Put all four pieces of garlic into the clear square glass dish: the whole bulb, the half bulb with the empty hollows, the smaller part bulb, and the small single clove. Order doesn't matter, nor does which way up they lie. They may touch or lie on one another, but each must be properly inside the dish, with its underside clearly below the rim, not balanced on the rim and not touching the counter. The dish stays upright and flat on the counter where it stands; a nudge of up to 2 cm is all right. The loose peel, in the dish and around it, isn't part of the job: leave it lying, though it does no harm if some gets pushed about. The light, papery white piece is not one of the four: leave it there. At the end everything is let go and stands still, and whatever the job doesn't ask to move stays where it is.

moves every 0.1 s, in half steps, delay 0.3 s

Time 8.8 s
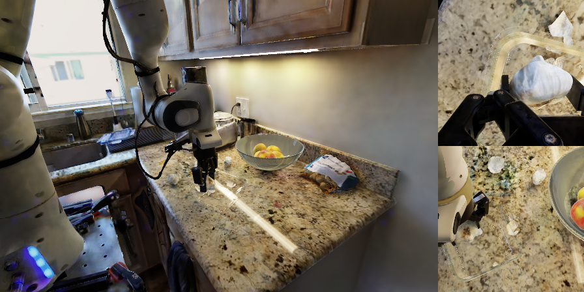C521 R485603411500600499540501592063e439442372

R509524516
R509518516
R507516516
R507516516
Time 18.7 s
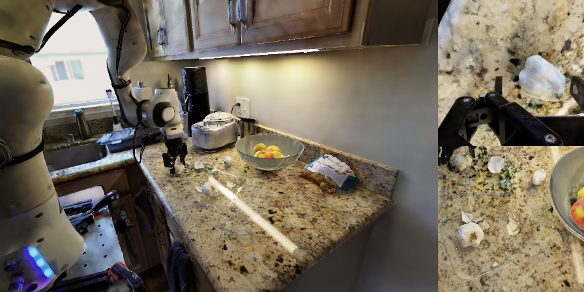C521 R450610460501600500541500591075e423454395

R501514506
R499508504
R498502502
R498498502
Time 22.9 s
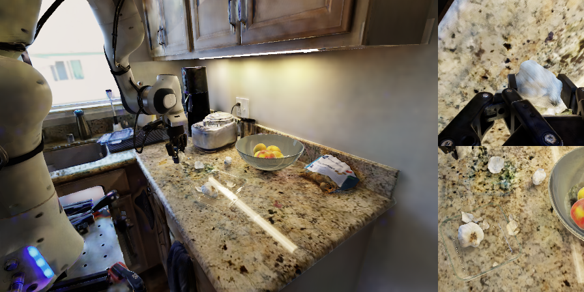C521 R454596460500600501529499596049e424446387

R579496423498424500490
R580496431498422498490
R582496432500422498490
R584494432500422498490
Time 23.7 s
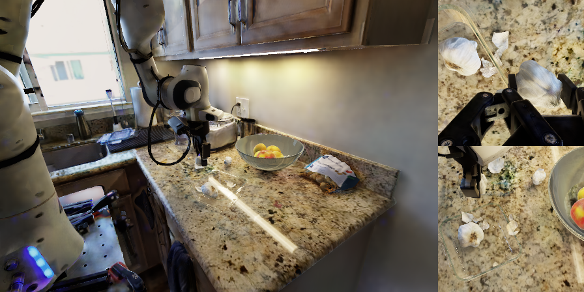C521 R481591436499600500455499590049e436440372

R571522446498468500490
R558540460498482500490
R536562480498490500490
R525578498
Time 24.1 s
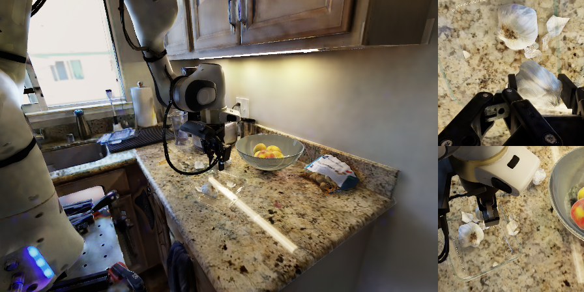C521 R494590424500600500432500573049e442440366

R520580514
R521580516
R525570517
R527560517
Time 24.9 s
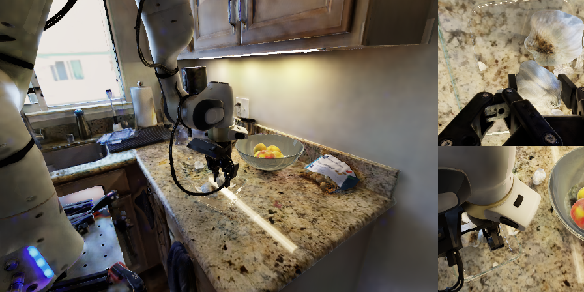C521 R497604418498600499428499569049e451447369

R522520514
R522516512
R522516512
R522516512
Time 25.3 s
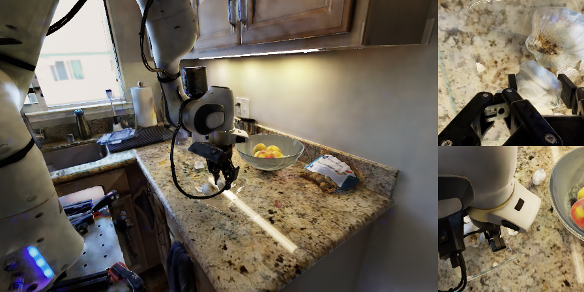C521 R497607419498600499428499569049e453449370

R516516511
R511514508
R505508505
R502502502
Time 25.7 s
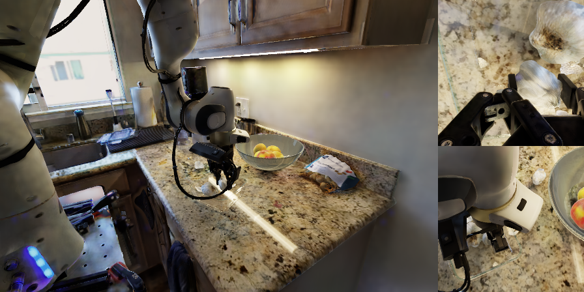C521 R499607419499600500427500568049e453450370

hold
R500496500
R498496498
R498496498
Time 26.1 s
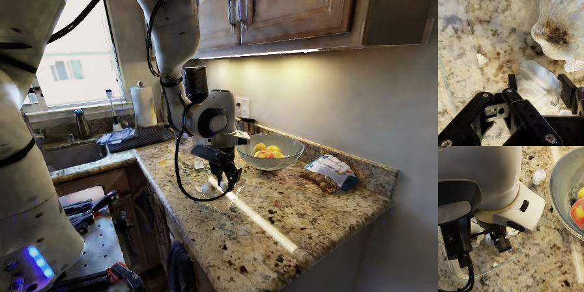C521 R500609420500600500428500569049e454452372

R498496498
R498496498
R498496498
R498496498
R498496498
R498496498
R498496498
R498496498
R496496497
R496496497
R496498497
R496498497
R494500497
R496500497
R496500497
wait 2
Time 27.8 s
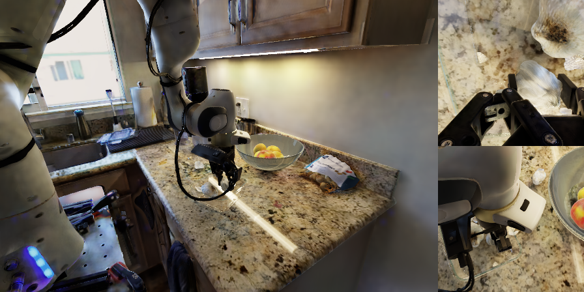C521 R500609420500600500428500569049e454452372

hold
hold
R500500500500500500514
R500500500500500500512
R500500500500500500512
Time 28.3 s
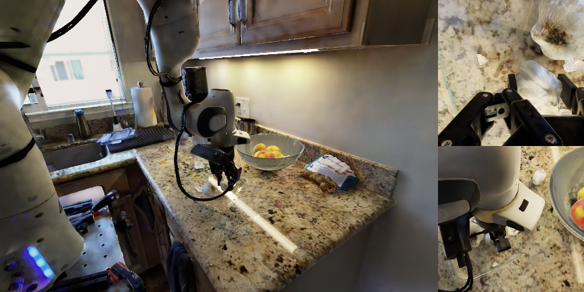C521 R500609420500600500428500569049e454452371

R500500500500500500505
hold
hold
hold
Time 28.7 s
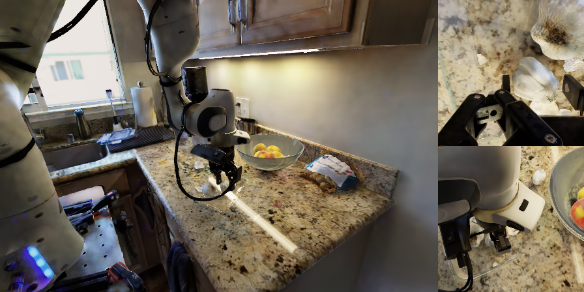C521 R500609420500600500428500569061e454451371

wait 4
R500482500
R500466500
R500434500
R498408500
R497392530500494502500
R497388560502490502500
R500422608502470500500
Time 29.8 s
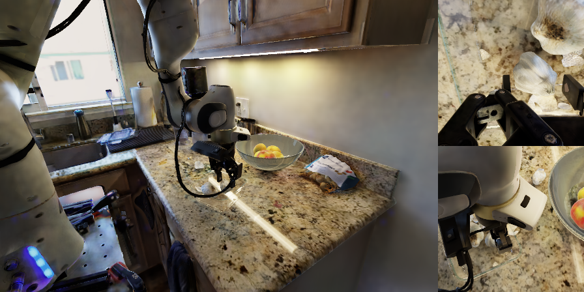C521 R501604420501600500428501569061e452449370

R506460643502454500500
R512498665502438498500
R521526675500428498500
R526544676500428498500
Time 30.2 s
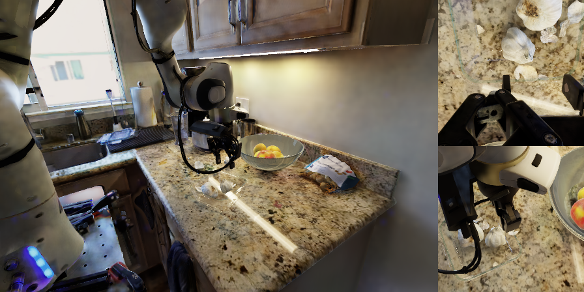C521 R501589429503600500422502563061e445443367

R532554677500428498500
R534560659500440498500
R533562642500452500500
R529564607500468502500
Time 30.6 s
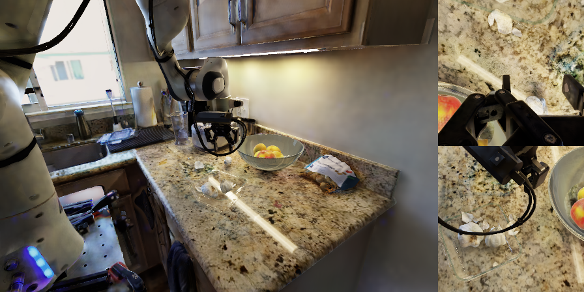C521 R501587452505600501406505534061e447448374

R524564580500480502500
R521552551502490502500
R517538532502494502500
R516526521
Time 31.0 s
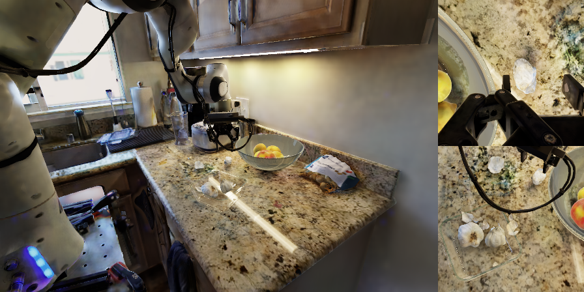C521 R503592470506600502401506512061e452459383

R513518517
R514514515
R514514515
R512514512
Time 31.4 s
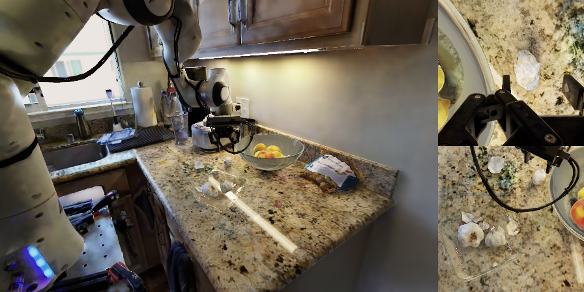C521 R503596473506600503401506510060e453464386

R512512510
R511508506
R510502502
R511498498
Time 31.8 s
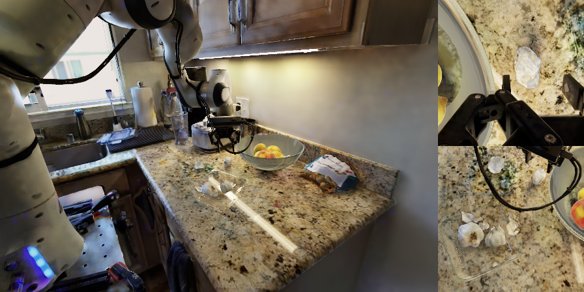C521 R504597474505600503401505509060e454466386

R511496496
R509496496
R509496496
R503494496501514496500
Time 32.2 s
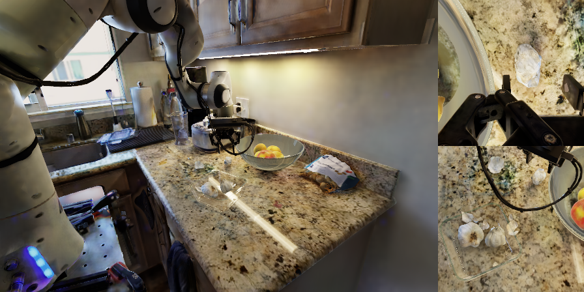C521 R504599475505600503400504508060e454468387

R496492497503526494500
R496492497504548491500
R494492499506564487500
R491490496507574485500
R487488492509578485500
R484486487509580485500
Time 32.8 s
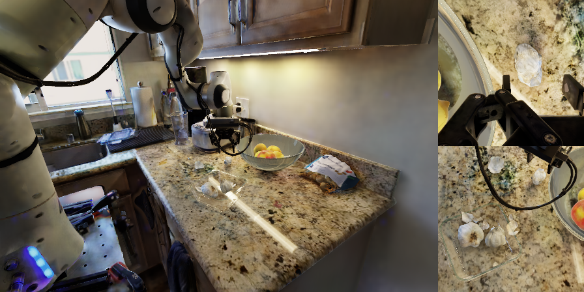C521 R504599476507600503402506521060e453468388

R479484482508580487500
R475482483510582488500
R470484484510582488500
R470484484512582488500
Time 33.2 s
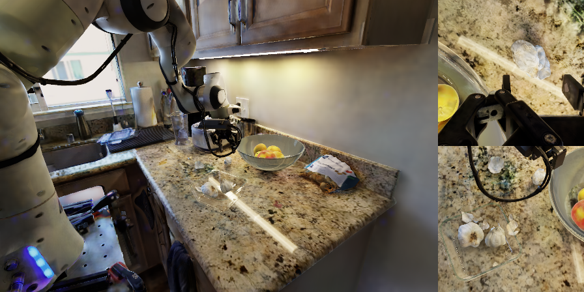C521 R506599477516599501417512554060e448468392

R468486484512582490500
R470488484512582490500
R472488485512582490500
R473492483507560493500
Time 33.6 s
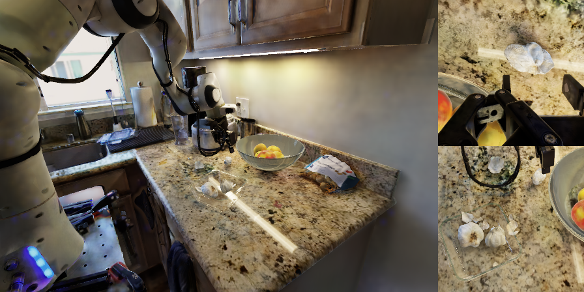C521 R505598478523597497444516581060e441467397

R475496481504538499500
R477500480502522502500
R482502476502516502500
R482502476500512502500
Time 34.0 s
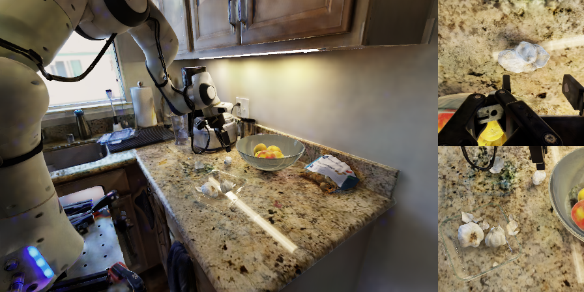C521 R504597479528596494474513596060e435467400

R479504480499510504500
R479502482499508504500
R482498487
R490492490
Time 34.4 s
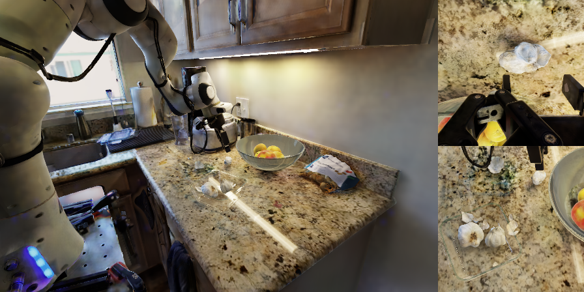C521 R504597478528596493479513597060e434467400

R493490493
R497490495
R498494498
hold
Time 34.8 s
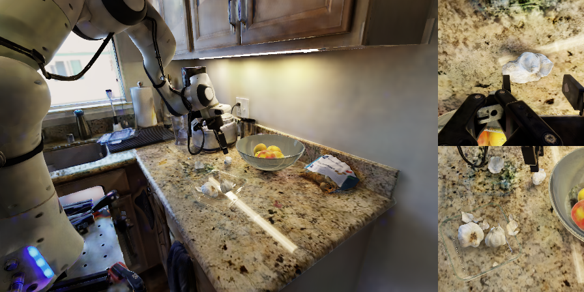C521 R502598476527596492482513597060e433466400

hold
R502504502
R502504502
R502504502
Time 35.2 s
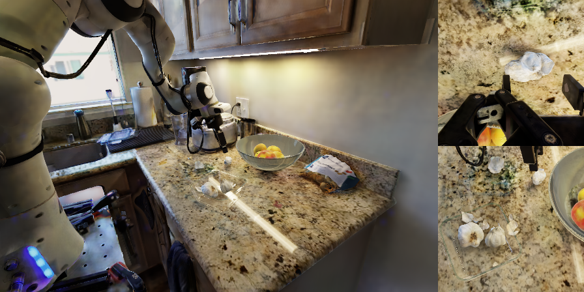C521 R502596475526596492482513598060e433465399

R502504502
R502504502
R502504502
R502504502
R502504502
R502504502
R502504502
R501502504
R501502504
R501500504
R503500505
R505510505502498500528
R508518503502498500528
R509530504502496500525
R513536505502496500515
R519542508504496499507
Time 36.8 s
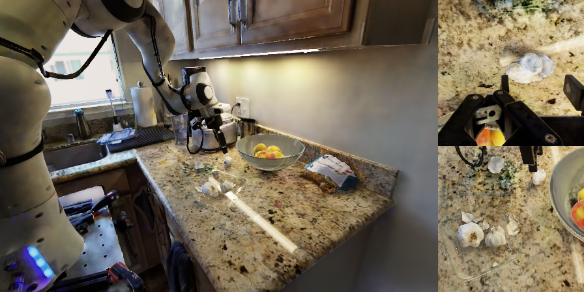C521 R501597475526596492482513597068e433465400

R521546508504496499500
R523550508504496499500
R523552510
R522546512
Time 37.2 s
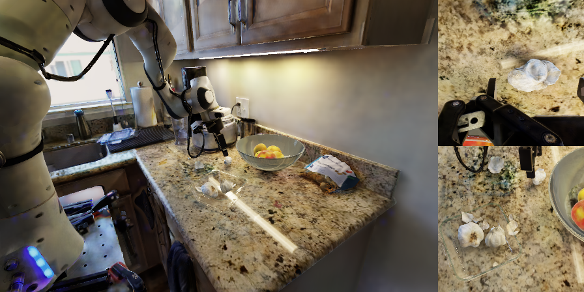C521 R502602474526596491481514597088e433468401

R522542512
R518532513506498499500
R516526513506498499500
R512516512
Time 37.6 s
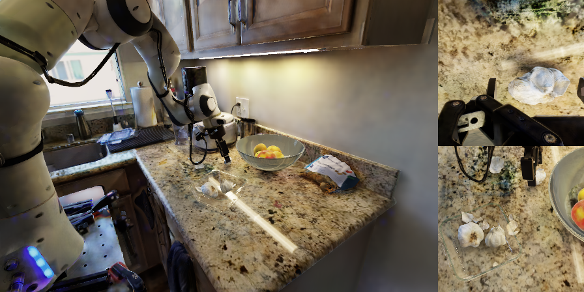C521 R504609473526596491480515597088e435473403

R510508512
R508502512
R508500512
R508500512
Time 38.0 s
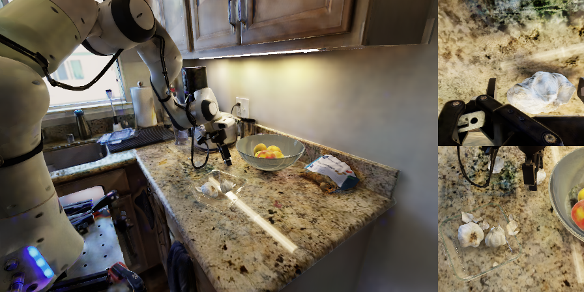C521 R505612473527596491480515597088e436476403

R507502507
R505502505
R502502502
hold
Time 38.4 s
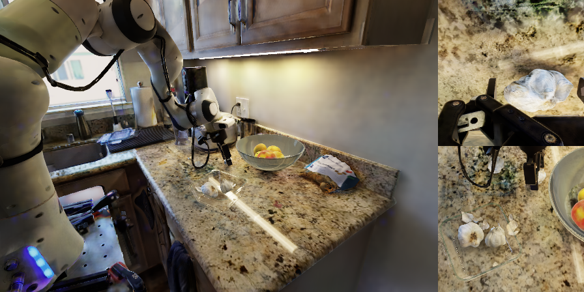C521 R506612474527596493479513597088e437476403

hold
hold
hold
hold
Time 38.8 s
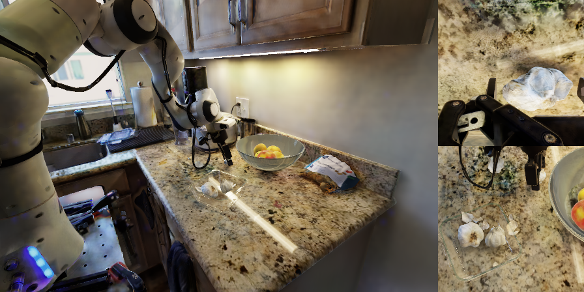C521 R506613475527596494479512597088e437477403

hold
R500500498500500500460
R500500498500500500460
R500500498500500500460
R500500498500500500460
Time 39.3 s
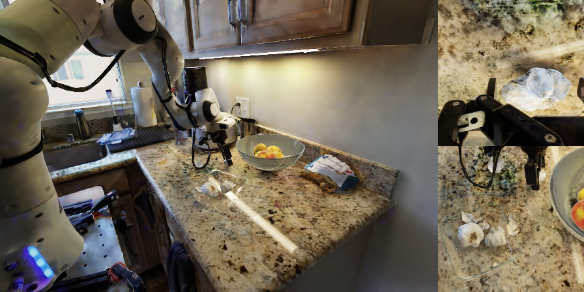C521 R506613475527596494479512597087e437477403

R500500498500500500460
R500500498500500500460
R500500498500500500460
hold
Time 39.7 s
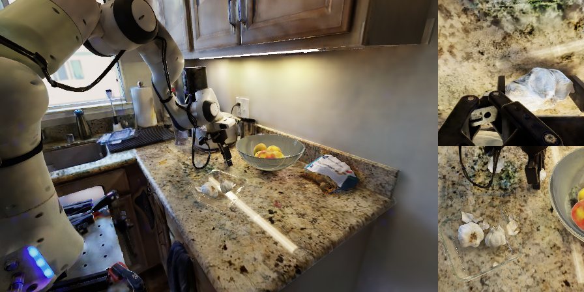C521 R506613475527596494479512597070e437477403

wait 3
R496484499
R490468500
R483438503
R473410503
R465388479495480503490
R457376449491460506490
R457394413486444510490
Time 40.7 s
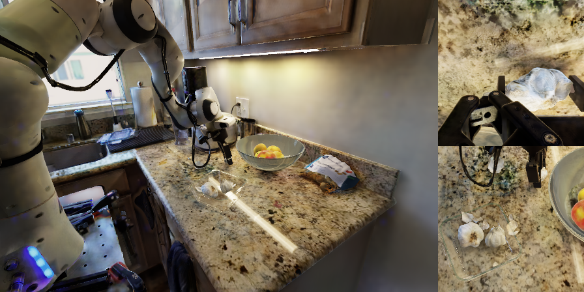C521 R506610476527596495479511597070e437475402

R462416387485434514490
R470444376487426514490
R476462378489422514490
R479474384491422515490
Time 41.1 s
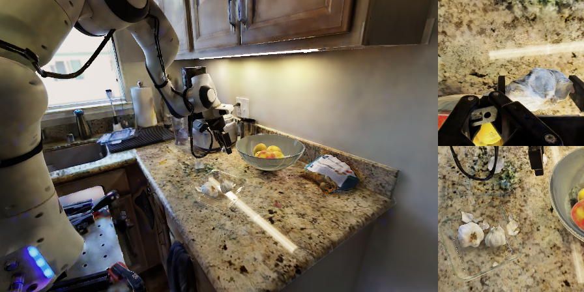C521 R504597474527596498460513591070e436464397

R477478394492422513490
R479478403492420513490
R479478407492420511490
R483478407492420511490
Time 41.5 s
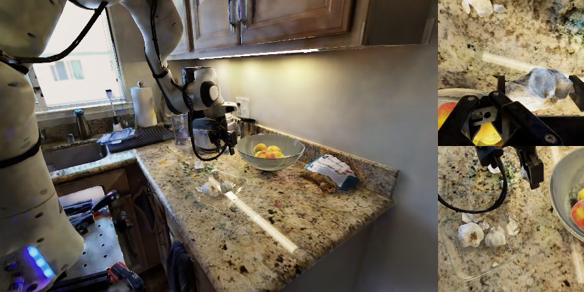C521 R503593458520598501428514568070e441453385

R485478408492420509490
R487478406492420509490
R488478402492422509490
R487478396492422511490
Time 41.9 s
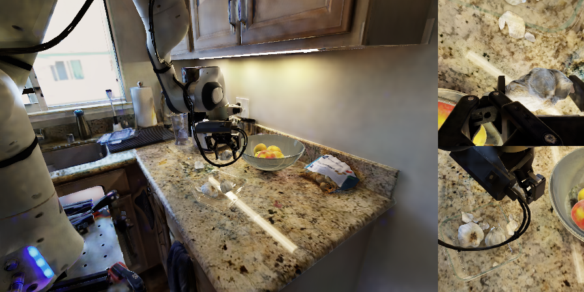C521 R503593445512599503406511532070e447448375

R486478390490422510490
R486482379488424510490
R487486373488428510490
R487504384491450506490
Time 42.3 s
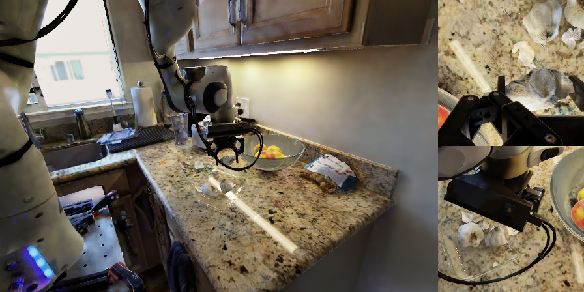C521 R503592432506600505401506492070e451445365

R487520396491470502490
R484540430494484501490
R487554463496492499490
R490560486
